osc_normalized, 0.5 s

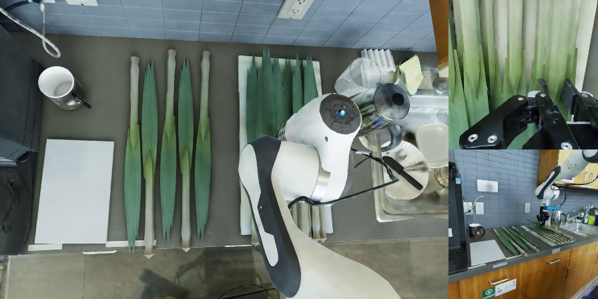R 584 -113 229, 0 1 -100, 14 99 1, 23. Camera 489 141 998, 15 -16 -97, -16 -98 14

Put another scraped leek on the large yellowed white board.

[-0.015, -0.220, -0.073, -0.004, -0.003, -0.020, 1.00]
